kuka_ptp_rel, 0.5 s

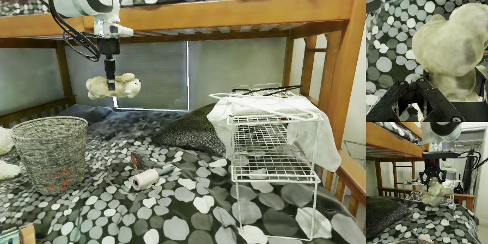R joints 31 -2 8 -106 -1 101 55, 419 335 442, -8 -6 -100, 28 96 -8, 57. Camera 193 -470 560, 52 80 -30, 83 -55 -4

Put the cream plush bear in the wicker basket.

PTP_REL {A1 2.86, A2 0.63, A3 3.11, A4 -0.09, A5 0.91, A6 -1.46, A7 -0.06}
GRIP(16.6)
